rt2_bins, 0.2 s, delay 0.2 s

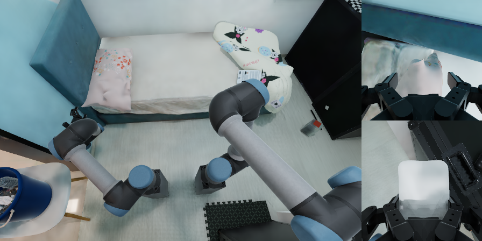R -274 -507 593, -10 -21 -97, -90 44 0, 69. L 593 757 97, 96 6 -26, 24 27 93, 85. Camera -149 -3 1231, 46 -3 -89, -8 -100 -1

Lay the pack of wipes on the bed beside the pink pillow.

0 172 103 122 129 128 150 167 128 128 128 128 128 128 0
